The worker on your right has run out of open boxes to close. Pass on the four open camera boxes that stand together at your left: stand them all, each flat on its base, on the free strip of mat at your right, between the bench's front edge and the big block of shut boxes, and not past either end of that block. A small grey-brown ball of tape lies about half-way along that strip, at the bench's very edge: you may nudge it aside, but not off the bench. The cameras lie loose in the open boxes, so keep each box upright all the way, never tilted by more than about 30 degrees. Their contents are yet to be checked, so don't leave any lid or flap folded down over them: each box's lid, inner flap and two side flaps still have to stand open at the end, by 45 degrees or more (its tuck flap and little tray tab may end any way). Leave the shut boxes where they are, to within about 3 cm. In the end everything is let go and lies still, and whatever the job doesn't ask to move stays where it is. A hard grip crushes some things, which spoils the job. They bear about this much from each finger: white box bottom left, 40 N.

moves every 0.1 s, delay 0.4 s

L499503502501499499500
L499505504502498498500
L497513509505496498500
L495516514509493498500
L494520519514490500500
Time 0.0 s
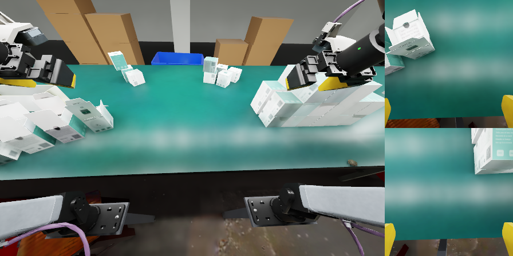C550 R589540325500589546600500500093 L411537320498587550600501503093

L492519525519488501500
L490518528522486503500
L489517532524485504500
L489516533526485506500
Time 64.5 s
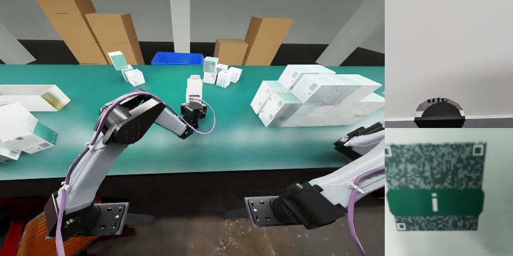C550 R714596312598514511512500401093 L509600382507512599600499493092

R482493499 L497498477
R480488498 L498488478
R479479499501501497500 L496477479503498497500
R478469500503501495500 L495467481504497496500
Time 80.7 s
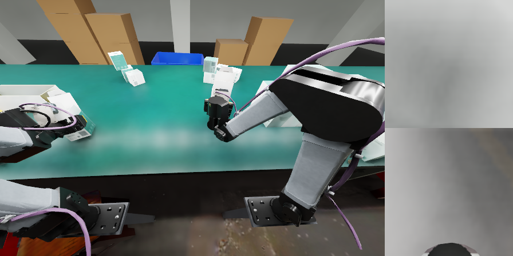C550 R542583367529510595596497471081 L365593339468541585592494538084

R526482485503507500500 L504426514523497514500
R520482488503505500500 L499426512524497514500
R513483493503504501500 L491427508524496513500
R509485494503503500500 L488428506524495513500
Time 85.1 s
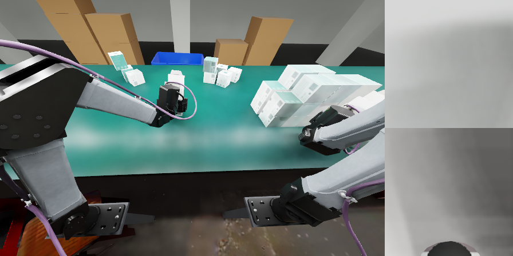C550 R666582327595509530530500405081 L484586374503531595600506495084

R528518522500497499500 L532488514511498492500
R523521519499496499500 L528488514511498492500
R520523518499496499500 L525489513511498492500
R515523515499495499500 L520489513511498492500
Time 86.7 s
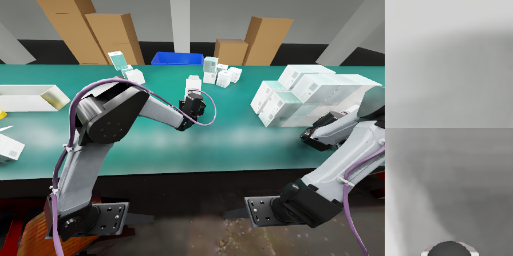C550 R688598334596510524525499403081 L506595380506525597600503493084

R502505511501495498500 L509508502503502498500
R502504511501495498500 L509508502503502498500
R502504511501495498500 L509508502503502498500
R502504511501495498500 L509508502503502498500
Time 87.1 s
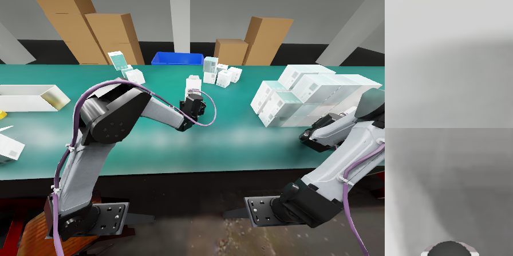C550 R688600334596510524525500403081 L507595380506524597600502494084

R501504509501495498500 L508508501503502499500
R500503506500497499500 L507508499
R500500503 L506507499
L505507498
L505507498
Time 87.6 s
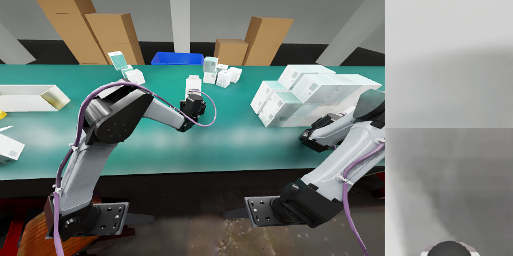C550 R689600336596509526526500403081 L507595381506522597600500494084

L504507498
L504507498
L503507498498502501500
L503507498497502501500
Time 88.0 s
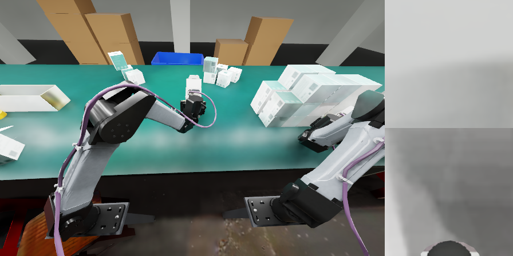C550 R689601337595508529529500404081 L508595382505519598600500495084

L503507498497501501500
L503507498
L503507498
L501507497
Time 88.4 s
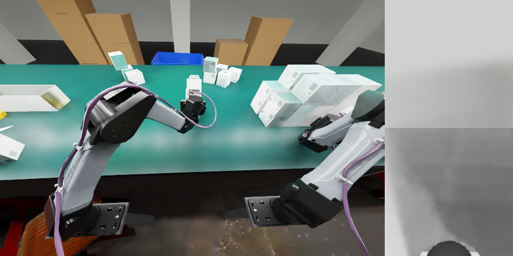C550 R689601337595508529529500404081 L508595382505518598600500494084

L501507497
L501507497
L501506498
L501505498
L501505498
L501505498
L501505498
L501505498
L501505498
L501505498
L501505498
L501505498
R500501500500500500514 L501505498498501500514
R500501500500500500512 L501505498498501500509
R500501500500500500508 L501504498499501500506
R498505500 L496490502503498498500
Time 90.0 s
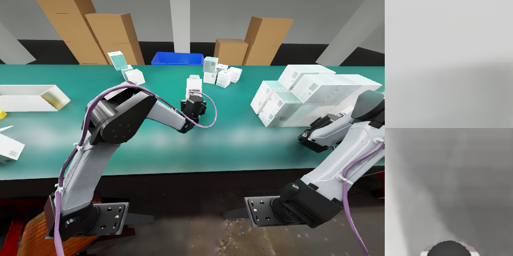C550 R689601337595508529529500404081 L508595382506518598600500494084

R497507500 L493477505506497496500
R498507499 L493476506507496496500
R496507498 L492476502507496496500
R493507496 L492477499506497496500
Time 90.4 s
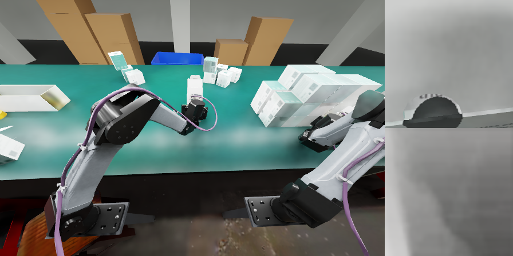C550 R690599337596506528528501404092 L510603380509527596599503490092

R486507494 L493477491506497496500
R480506491 L494471486507497496500
R475505490498499502500 L495466482507497495500
R474498491 L495460482508496494500
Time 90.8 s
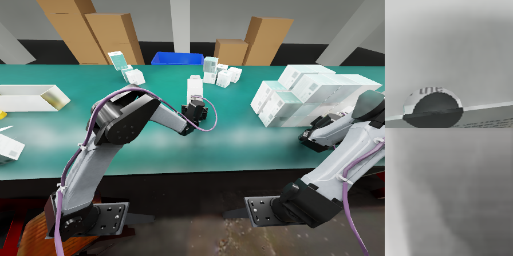C550 R690599337596506528528501404092 L510604379509527596599503490092

R475489491 L494455482509495493500
R476481490 L493453482510494493500
R474474489502502498500 L487454483510493493500
R471472487502502498500 L482454484509493494500
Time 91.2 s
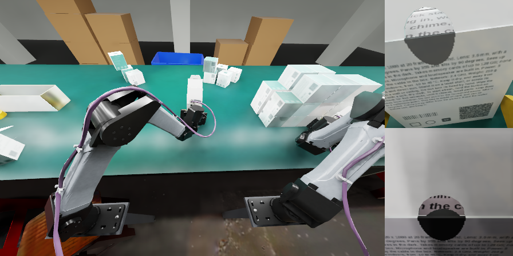C550 R685603335595509530530499405092 L509607372510530595599506487092

R466473488502501498500 L470457487509493494500
R463475489502500499500 L461458489509492493500
R461479490501499499500 L454460492510492493500
R460481489501499499500 L452462494510492493500
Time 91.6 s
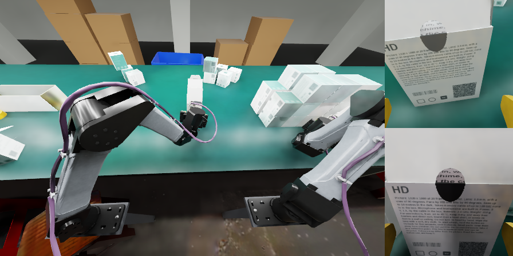C550 R677602334594510531532499405092 L509602364511529595599505487092

R460483489501499499500 L448463498511491494500
R460484489501499500500 L449464499511492494500
R460485490501498500500 L451465498511493494500
R461485489502498500500 L453466497511494495500
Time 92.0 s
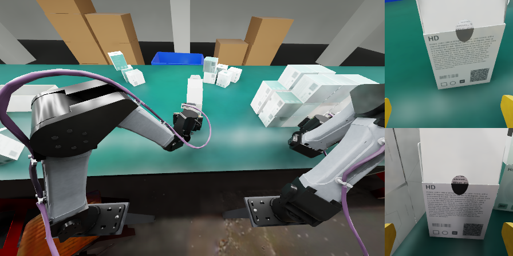C550 R665596333593509535535499406092 L500599357510528595599505488092

R461487489502498500500 L454466497511495496500
R461489489502499501500 L454467497511496496500
R461489490502499501500 L454468497510496496500
R461490490502499501500 L454469497510496497500
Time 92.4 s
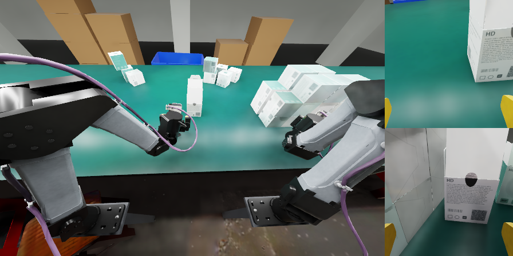C550 R652592333591508541541498409092 L484597354504526596600504494092

R462494489500499501500 L455470497511496497500
R462497488499499501500 L455472497511496498500
R463498489499499501500 L455473496511496498500
R464499489499499501500 L456471496511496498500
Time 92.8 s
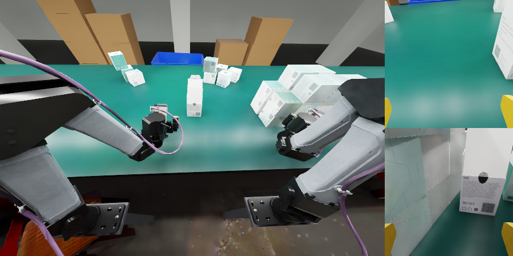C550 R639588334588507547547499412092 L469596351501524597600503499092

R464500490498499501500 L456470496511496498500
R465501490498499501500 L456470496511496499500
R465503491497499501500 L456472496511496499500
R466506491495499501500 L457474495511496500500
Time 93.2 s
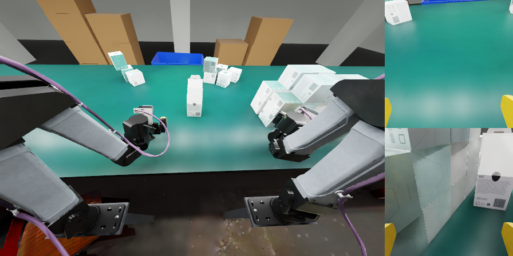C550 R627586335585506553553500415092 L456595348496523597600502503092

R467508491494499501500 L457475495511497500500
R468508492494499500500 L457474494511497501500
R469509494494499500500 L457473493511497501500
R468508496494499499500 L458472493512497502500
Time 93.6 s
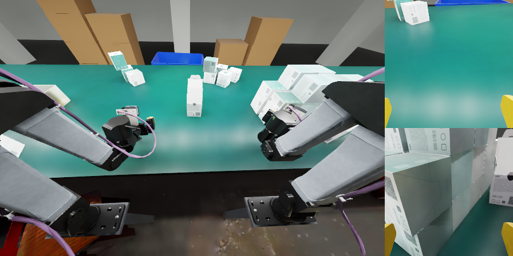C550 R612583337580503560560503420092 L440594345491522597600500509092

R468507499494499499500 L459473492511497502500
R468506501495499498500 L459474492511496503500
R469508501494499498500 L460473491511496504500
R469510501493499497500 L460473490511497504500
